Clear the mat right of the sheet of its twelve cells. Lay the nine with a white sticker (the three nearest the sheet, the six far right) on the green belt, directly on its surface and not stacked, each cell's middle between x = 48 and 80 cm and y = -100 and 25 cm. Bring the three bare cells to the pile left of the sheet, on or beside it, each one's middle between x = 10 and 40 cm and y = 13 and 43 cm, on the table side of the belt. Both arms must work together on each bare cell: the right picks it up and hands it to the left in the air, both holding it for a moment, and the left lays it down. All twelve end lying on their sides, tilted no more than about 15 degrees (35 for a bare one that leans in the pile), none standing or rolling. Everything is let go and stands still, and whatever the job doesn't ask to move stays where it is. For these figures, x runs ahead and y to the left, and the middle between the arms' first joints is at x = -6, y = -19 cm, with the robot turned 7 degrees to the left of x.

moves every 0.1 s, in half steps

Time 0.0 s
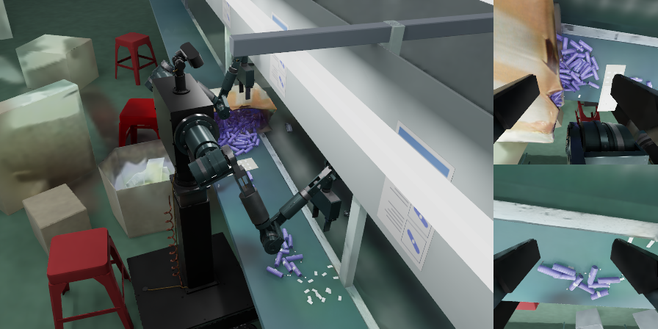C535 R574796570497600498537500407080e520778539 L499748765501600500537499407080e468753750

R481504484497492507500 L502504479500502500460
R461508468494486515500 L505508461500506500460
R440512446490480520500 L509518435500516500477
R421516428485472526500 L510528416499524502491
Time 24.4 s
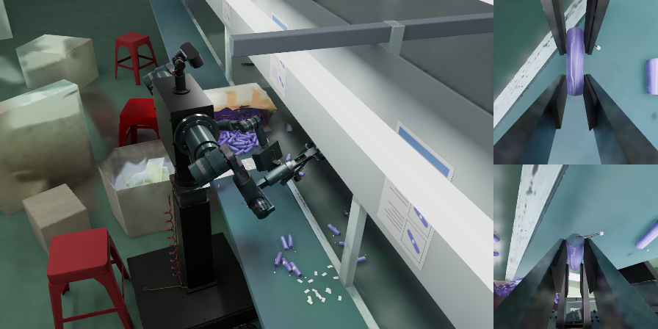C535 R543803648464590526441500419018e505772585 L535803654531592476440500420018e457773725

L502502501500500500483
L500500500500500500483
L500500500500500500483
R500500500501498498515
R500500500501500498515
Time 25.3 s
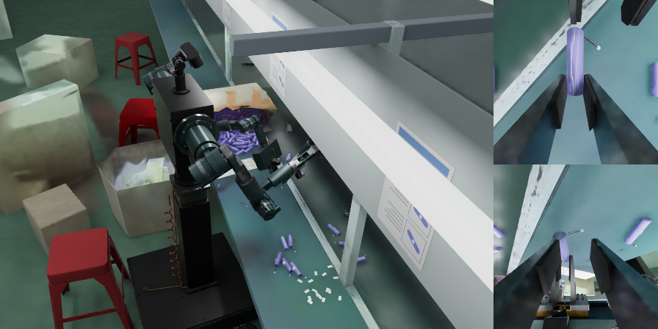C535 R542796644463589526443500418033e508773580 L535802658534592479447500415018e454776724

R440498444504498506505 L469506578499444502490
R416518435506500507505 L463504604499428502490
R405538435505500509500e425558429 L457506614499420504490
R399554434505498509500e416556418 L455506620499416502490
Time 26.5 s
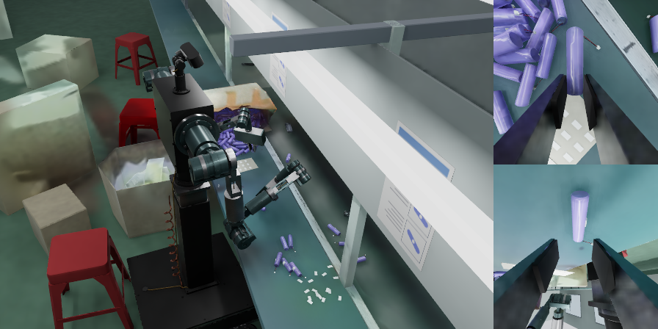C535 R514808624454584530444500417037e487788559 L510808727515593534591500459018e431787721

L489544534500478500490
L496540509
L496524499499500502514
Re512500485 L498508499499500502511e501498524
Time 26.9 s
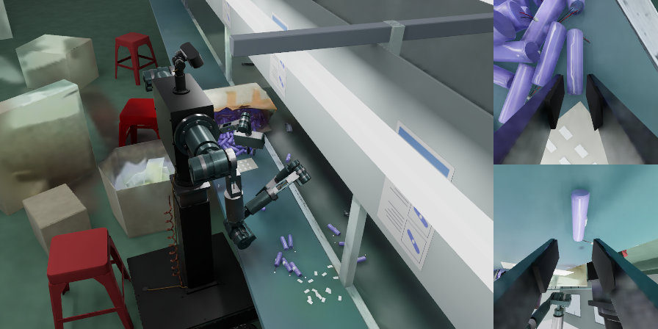C535 R514807624454583531444500417037e487788558 L508816731511593534595500469027e427788724

Re511500487 Le503498525
hold
hold
hold
hold
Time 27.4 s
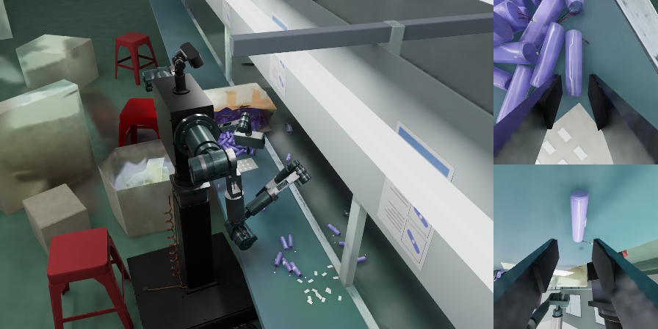C535 R514808623455584531444500417037e487788557 L509816732511593535595500469029e428788727

hold
R497520497 L500476500
R494542493 L500454500
R493546495 L503448499501500498512
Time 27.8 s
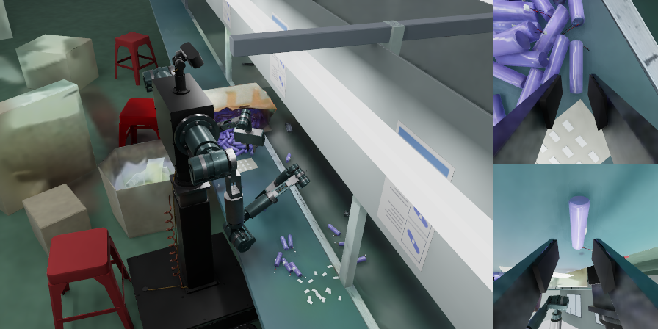C535 R514813623455584531444501417037e486789555 L508811732510593535595501469033e431787727

R496540499 L503448499501500498512e530488516
R498524499498502499463 L502464501e524490520
R499510497498502499463 L504478501
R500502500500500500483 L502490501
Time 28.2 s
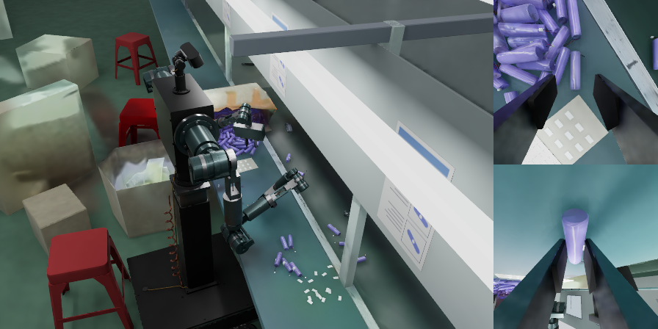C535 R513817623455584531444500417018e484789553 L508804732511593535595501469040e435786729

R500500500500500500483
R500500500500500500483
hold
R500472500
R500444500
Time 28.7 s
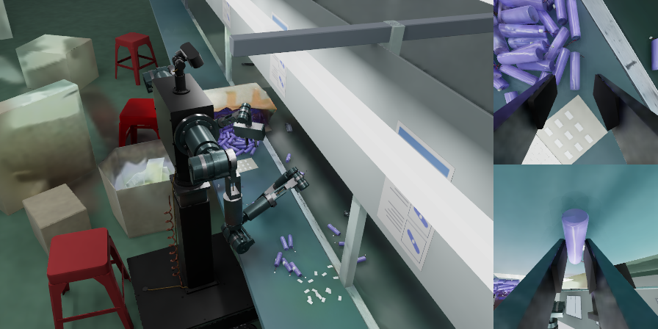C535 R513814622455584530444499417018e486789554 L509803732511593535595501469040e435785729

R529448509503504499490
R556460516502508501490
R591478525500516500490
R614494532501520498490
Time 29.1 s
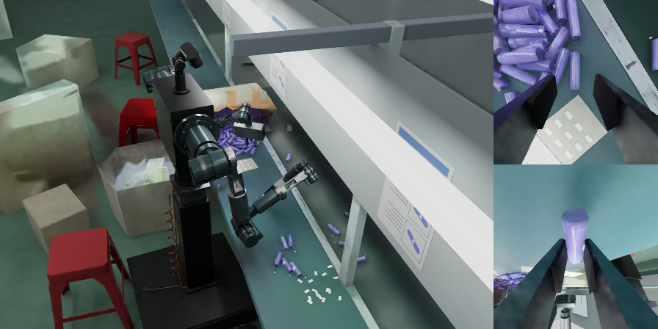C535 R528807626458584534437500422018e496785560 L509803732511593535595500469040e435785729

R625500532500520500490
R629502533500522500490
R631502534500522500490
R632502535500522500490
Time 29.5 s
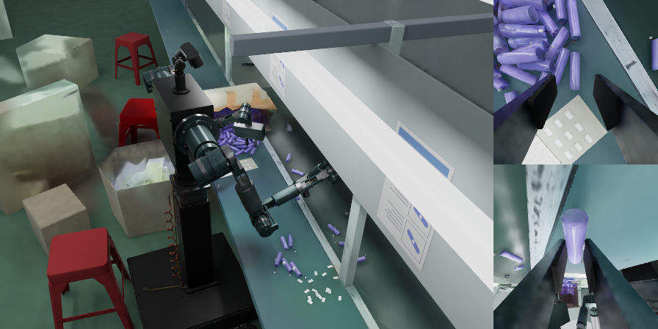C535 R556809633464584540424499434018e511778567 L509803732511593535595500469040e435785729

R625520532500520500490
R623534531500520500490
R596548525500516500490
R566554517500510500490
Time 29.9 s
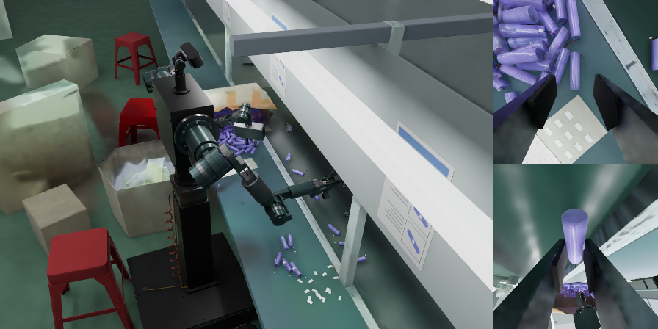C535 R579817640470584545417500445018e524768571 L509803732511593535595500469040e435785729

R533550509
R508542501
R500522500500500500515
R500508500500500500515
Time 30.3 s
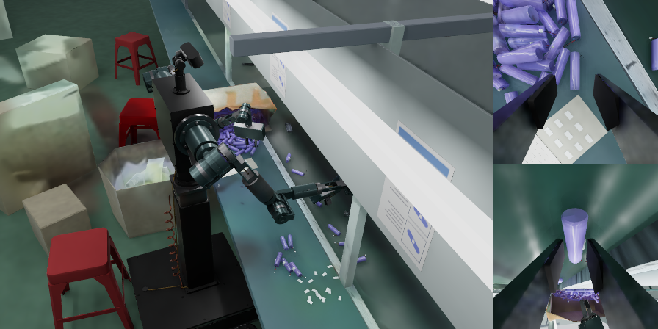C535 R581824641470584545416500446029e526767572 L509803732511593535595500469040e435785729

R500502500500500500507
hold
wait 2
R500464500
R500430500
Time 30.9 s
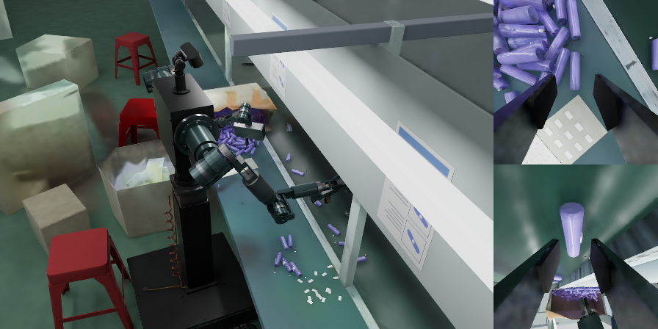C535 R581820640470584545416499445033e526766571 L509803732511593535595500469040e435785729

R491432479503484499500
R478446457502468501500
R465466430502452501505
R450480407502436501505
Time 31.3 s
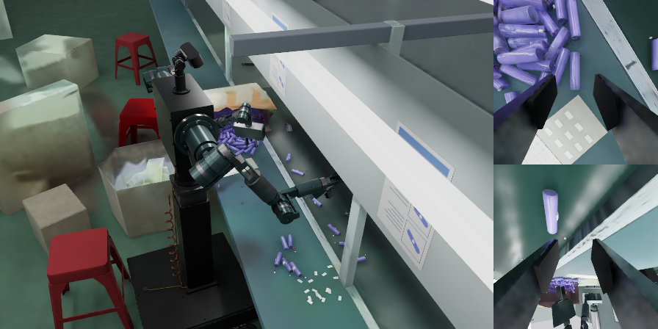C535 R574809629457583536436500423036e530765567 L509803732511593535595500469040e435785729

R447490393499430502500
R446496393501428503500
R446496393501426503500
R446496393499426502500
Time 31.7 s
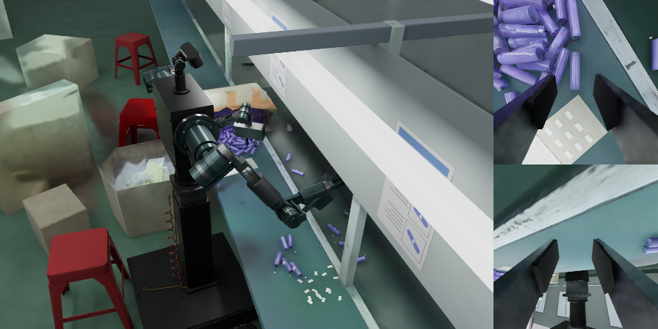C535 R562807606443581508488501401037e533765555 L509803732511593535595500469040e435785729

R446498393499426502500
R446498391497426503500
R446498391497426503500
R443496389497424503500e482516426
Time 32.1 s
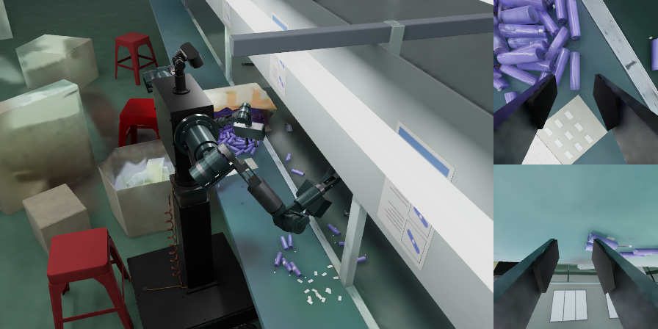C535 R550806582446580473545500411037e533767541 L509803732511593535595500469040e435785729

R446496391497426501500e480514421
R446498393497426501500
R446502393495428502500
R450508399497430501500
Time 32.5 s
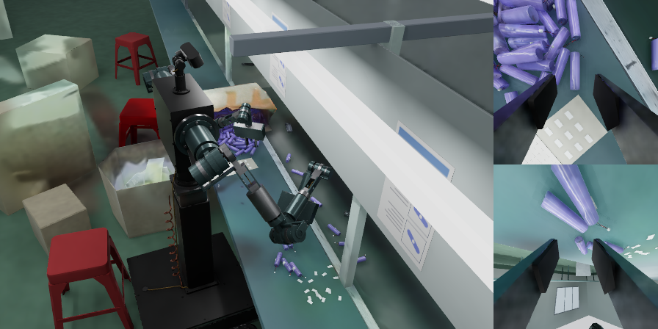C535 R538806560468579447586500449037e529768523 L509803732511593535595500469040e435785729

R461512420497446501500
R470514439496460500500
R485508468498480499500
R495502490
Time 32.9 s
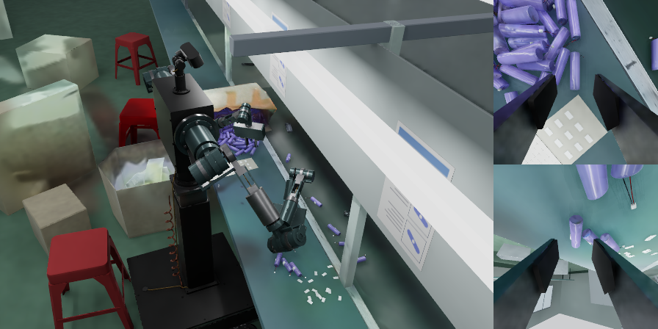C535 R533808549482578440596500471037e527766512 L509803732511593535595500469040e435785729

hold
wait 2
R497500492501500486500
R496500483503502471500
R496500488503500482500
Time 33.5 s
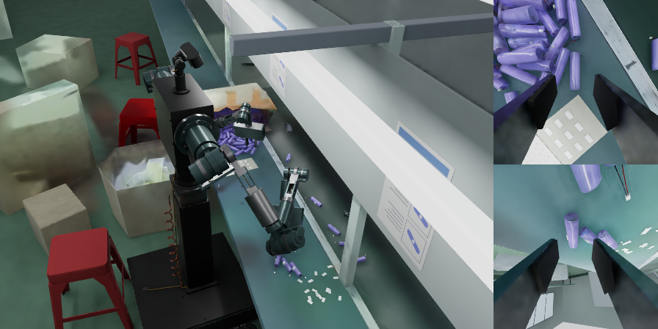C535 R532808547491580441595489470037e525766509 L509803732511593535595500469040e435785729

R497500497
hold
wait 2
R500518500
R498536499500498500500
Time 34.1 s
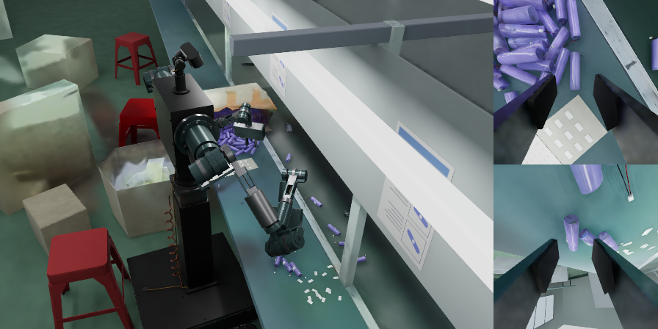C535 R532811547493581441595487470037e524766507 L509803732511593535595500469040e435785729

R496538499
R498538499
R498524499499500502463
R498508499499500502463e510490497
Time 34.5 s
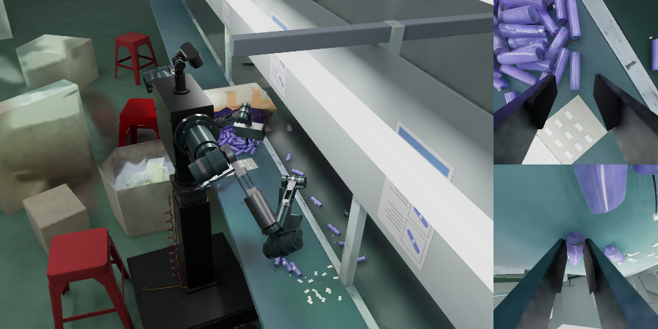C535 R532817547492580441595488471018e523767507 L509803732511593535595500469040e435785729

R500502500500500500483e512488498
R501500498498500499483
R500500500500500500483
hold
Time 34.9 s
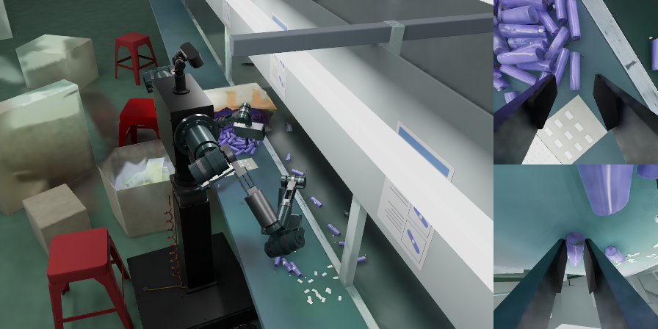C535 R532817547492580441595488471018e524765507 L509803732511593535595500469040e435785729

hold
R500472500
R500444500
R521448519501492498490
R535462535500482500490
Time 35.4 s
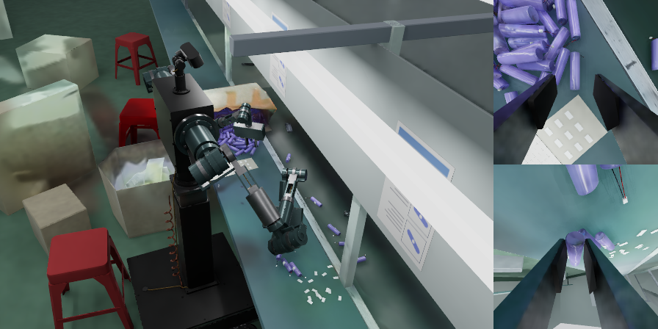C535 R534808549495580440596488475018e528763510 L509803732511593535595500469040e435785729

R555478556501472503490
R572492574503464503490e554472564
R577498582500462504490e554468571
R579500583500460504490
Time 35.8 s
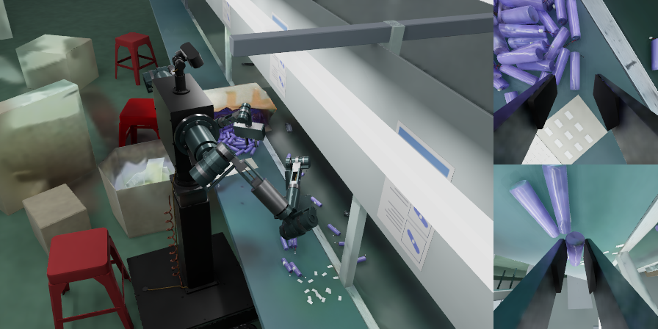C535 R550807564508580441600491502018e538758523 L509803732511593535595500469040e435785729

R580502585500460504490
R581502583499460504490
R579502583499460504490
R579502583499460504490
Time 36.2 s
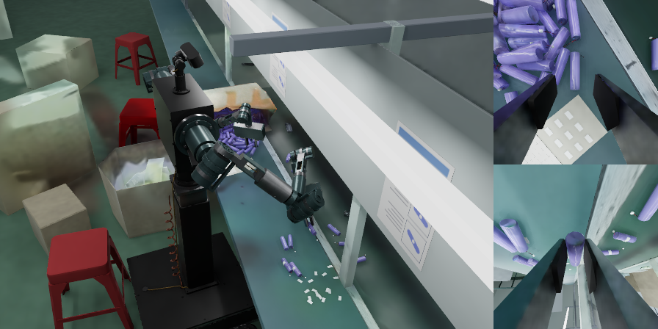C535 R568808582524581446594495533018e545752537 L509803732511593535595500469040e435785729

R580500587499460504490
R579500583496460505490
R578518580497462503490
R573534576499464504490
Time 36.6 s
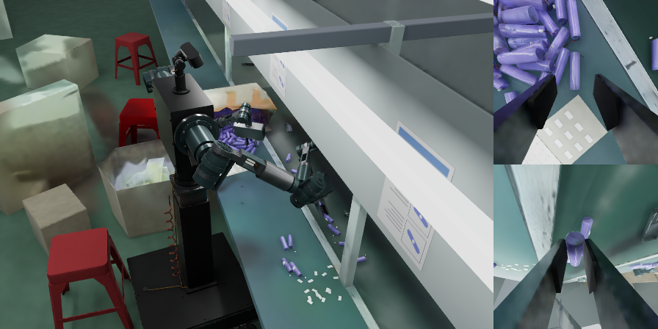C535 R584810598536580452582497557018e548746548 L509803732511593535595500469040e435785729

R556548561499472504490
R540556546497480501490e483516538
R517552522499488502490e482522523
R499546504
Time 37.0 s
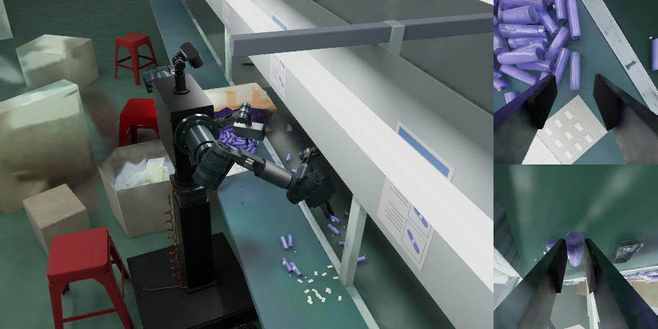C535 R593821608542581458571500571018e546748556 L509803732511593535595500469040e435785729

R497526501500500500515
R499510497500502500515
R498502499500500500507
hold
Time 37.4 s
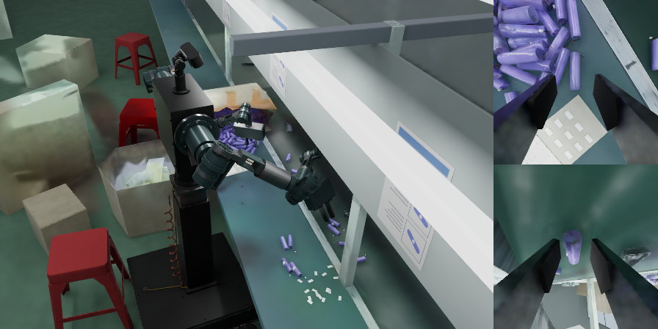C535 R593824608542580458571500570033e545749557 L509803732511593535595500469040e435785729

hold
hold
R500466500
R500430500
R484432485499510502500
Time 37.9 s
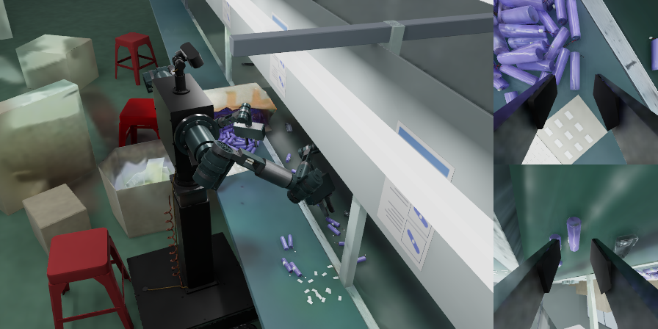C535 R591815608541581457572500569033e546747555 L509803732511593535595500469040e435785729

R466444472499518502500
R445464455499526502500
R427478435496536505500
R418488429496540505500
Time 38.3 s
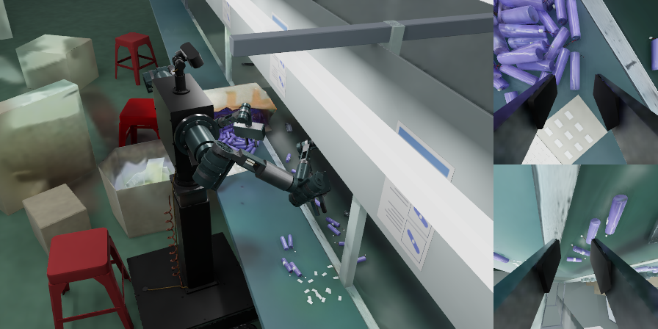C535 R578807596528580447586504551033e547748550 L509803732511593535595500469040e435785729

R416492428498540506500
R413494427497542507500
R413494425498542506500e470546450
R415496428500540506500e466550446
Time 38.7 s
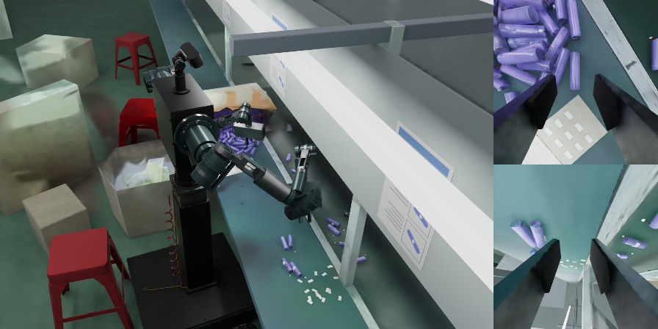C535 R559806581506580441597508521033e542756541 L509803732511593535595500469040e435785729

R416500430499540508500
R437502447500530504500
R455504461501522503500
R478512480499510502500
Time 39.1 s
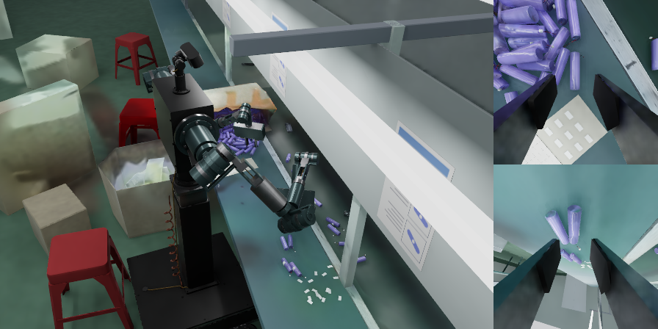C535 R546806571491580441599511500033e537762532 L509803732511593535595500469040e435785729

R496522494
R498512499
hold
hold
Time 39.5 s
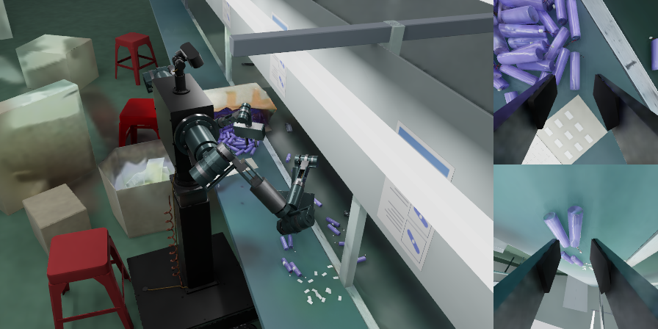C535 R546808570491580441599511500033e536763531 L509803732511593535595500469040e435785729

hold
R500506506500504500500
R497510512500508500500
R497514507
R499516502
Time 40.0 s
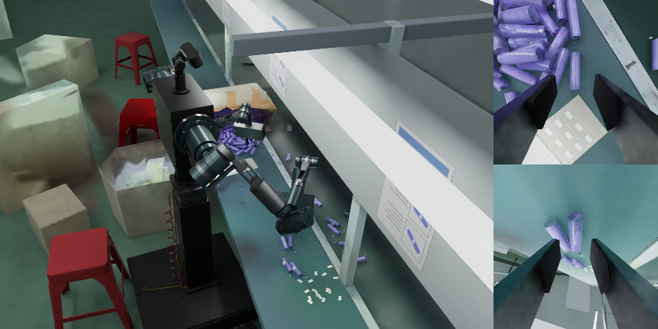C535 R546810571489580441599512497033e535764532 L509803732511593535595500469040e435785729

R500522500
R500528500
R500516500
hold
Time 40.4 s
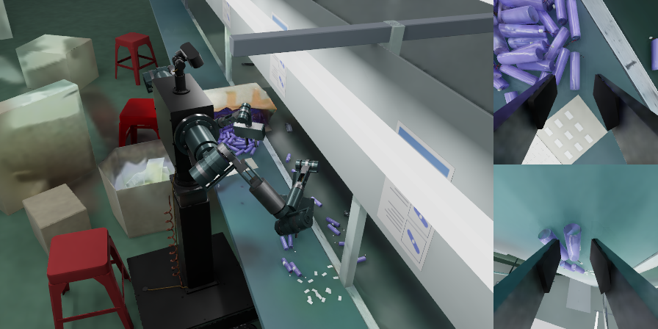C535 R546814571488580441599511496033e534765532 L509803732511593535595500469040e435785729

hold
hold
R500508500
R500516500
R498512499500498500467
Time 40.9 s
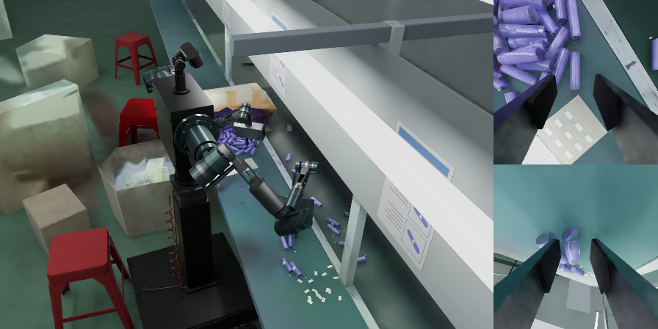C535 R546816571489580441599511496025e534765532 L509803732511593535595500469040e435785729

R498506499500498500467
R500502500500500500483
R500500500500500500483
R499500502500500500483
hold
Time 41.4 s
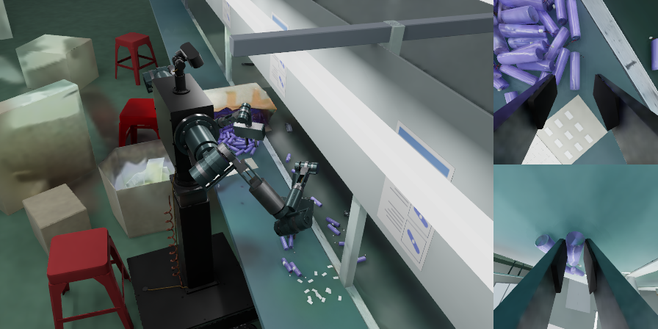C535 R546817571489580441599511497018e533765532 L509803732511593535595500469040e435785729

R500474500
R500446500
R499448525501518498490 L504498474498514499500
R495458550501534498490 L510494446496528499500
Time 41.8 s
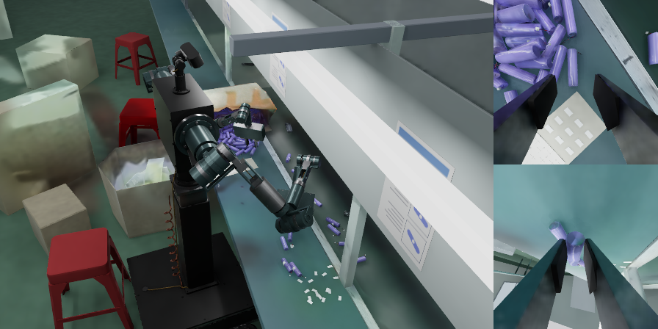C535 R545809572486580441599511492018e535764534 L509803730512593535594500465040e435785729

R487472581499554497490 L517492414494546500500e511496504
R485484604500570496490 L520488390494560500500e516494502
R482492617500574496490 L523486376494566500500
R478494620499578497490 L525486372492566499500
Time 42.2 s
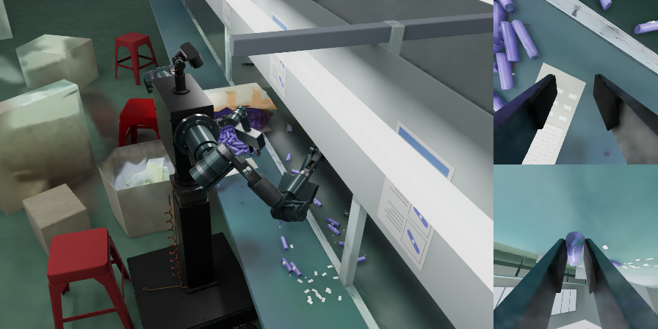C535 R542804596460581456579506439018e531766556 L513801704526595519566497425040e439784728

R478494620498580499490 L525484372491566501500
R479492623498578499490 L524484374493568502500
R482492622498580499490 L524484374492568503500
R480494621496580499490 L524484374494566504500e547474463
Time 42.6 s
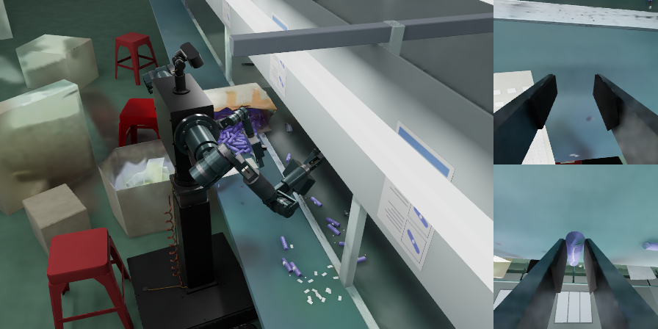C535 R539804619445581482536503407018e524767572 L518798679528596500526493404040e447780724

R480494617496576500490 L524484378494564504500e550468461
R482492611497572501490 L523486382494562504500
R485492588499558502490 L519486409497548503500
R488494564499540504490 L512490436499534504500
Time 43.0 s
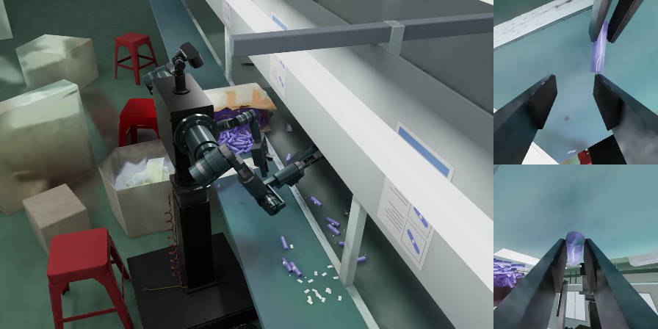C535 R536803644443581512479500402018e513768584 L523795653521596484479488403040e457773716

R493498534499520502490 L509492467499518502500
R495498507e502502494 L505496493
Re507502492
hold
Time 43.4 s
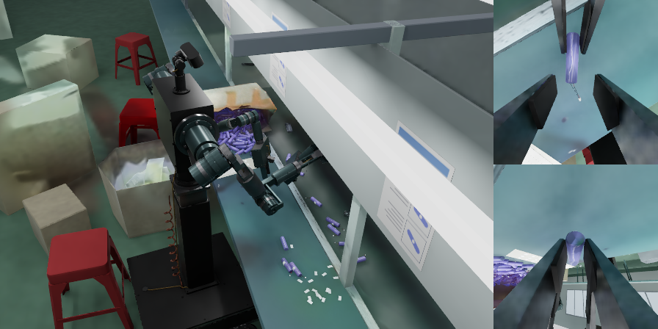C535 R535802647443581516474500404018e512768585 L523794650519596482473487404040e460771714

hold
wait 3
L506514502500506500500
L511530504500514500500
L510538502500508500500
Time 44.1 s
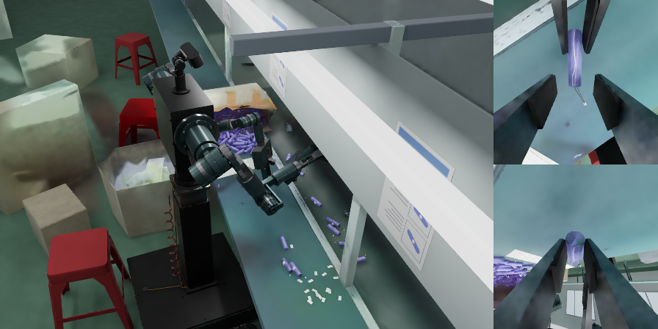C535 R535802647443581516474500404018e512768585 L525798650518596481468488406040e459772716

L508540497
L503524497500500500460
L500510500500500500460
L501502498500500500482
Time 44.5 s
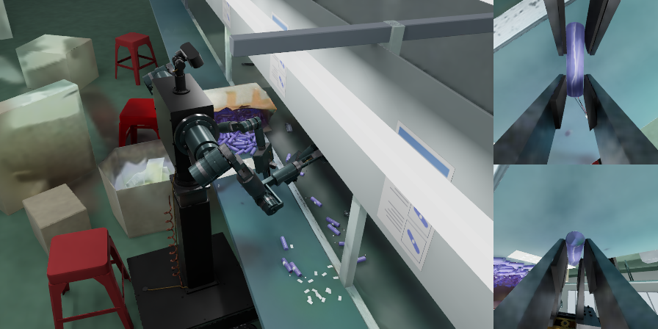C535 R535802647444581516472500404018e512768585 L526803650519596481468487406018e458772717

L500500500500500500483
L500500500500500500483
L498500499500500500483
R500500500500500500515
R500500500500500500515
R512482496500500500507
R526466493e539484489
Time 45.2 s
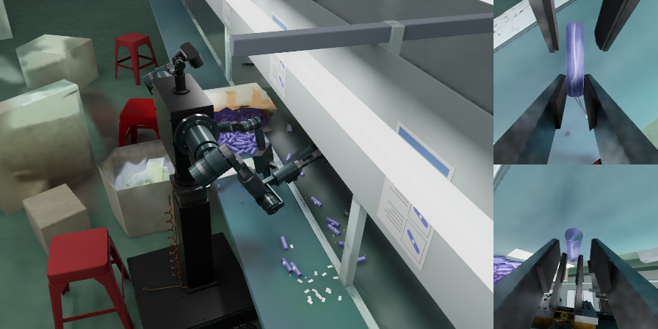C535 R536800646443581516474500404033e514767585 L526803650519596481468487406018e458773717

R528464472500484500500e556478479 L499500523502484501490
R527466448500468500500 L497500546503468499490
R519484426500448500505 L494502575503448499490
R508498409498432499505 L491504600504432500490
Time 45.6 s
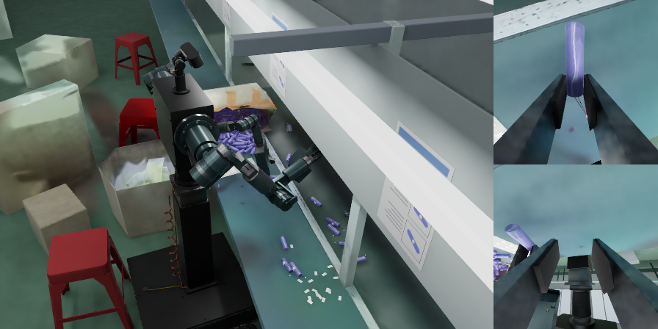C535 R540794633440580497505501400036e525762579 L525803663524597490499490400018e454776719

R503508400498428499500 L489504610504426501490
R497516398497426501500 L488504611504422501490
R496518400497424501500 L488504611504422501490
R495518397498424499500 L488504611504422501490
